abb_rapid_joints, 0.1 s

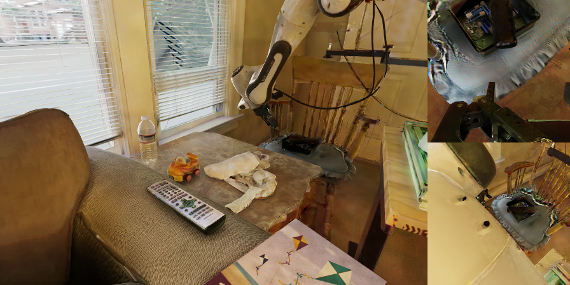R joints 4 66 -23 -85 -16 129 -42, 556 -270 68, -37 -49 -79, -74 67 -6, 79. Camera 218 799 460, 49 -77 -40, -84 -54 1
MoveAbsJ [4.2,66.3,-22.7,-84.9,-15.7,129.1,-42.2], vmax, fine, tool0;
g_MoveTo 79.5;

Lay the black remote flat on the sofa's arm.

MoveAbsJ [2.5,72.3,-24.3,-79.0,-18.3,126.7,-44.5], vmax, fine, tool0;
g_MoveTo 79.3;
